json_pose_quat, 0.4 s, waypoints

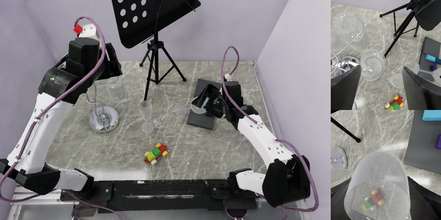R 320 -174 184, 70 36 -62, -9 -81 -58, 75. L 331 179 413, 88 -9 -46, 2 -97 22, 69. Camera -180 5 966, 52 -3 -85, -2 -100 2
{"right": {"position": [0.320, -0.174, 0.184], "rotation": [0.264, -0.885, 0.156, -0.349], "gripper": 0.075}, "left": {"position": [0.331, 0.179, 0.413], "rotation": [0.093, 0.853, 0.065, 0.510], "gripper": 0.069}}

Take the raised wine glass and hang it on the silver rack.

{"right": {"position": [0.340, -0.076, 0.236], "rotation": [0.467, -0.777, 0.196, -0.373], "gripper": 0.056}, "left": {"position": [0.255, 0.172, 0.433], "rotation": [0.295, 0.824, 0.157, 0.457], "gripper": 0.090}}
